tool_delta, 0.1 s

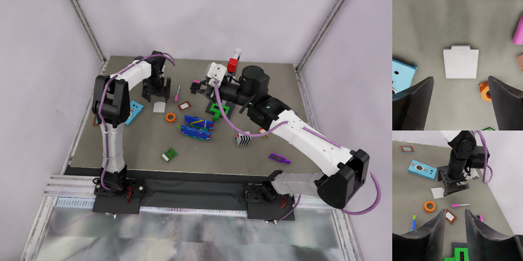R 26 536 471, -87 15 48, 39 -41 83, 27. L -176 811 628, -1 97 25, 100 2 -3, 78. Camera 869, 1 87 49, 100 -2 0

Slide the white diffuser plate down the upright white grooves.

R500500500500500500499 L494500521499500501501
